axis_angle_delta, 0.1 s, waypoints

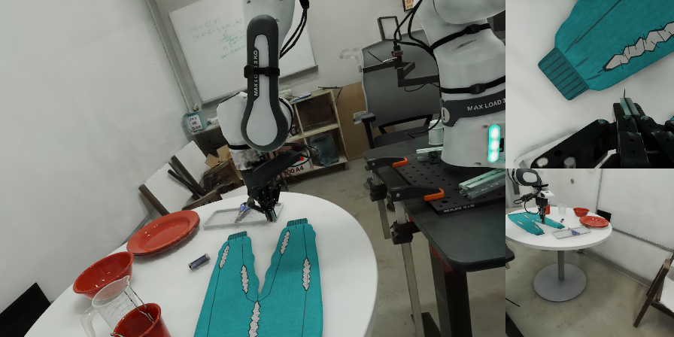R 498 -35 57, -3 0 -100, 67 74 -2, 1. Camera 346 679 439, 21 -93 -30, -95 -11 -30

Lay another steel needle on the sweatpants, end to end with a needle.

position: -1.9 2.4 1.0; rotation: 0.02 -0.14 -0.99 10.1; gripper: 0.0
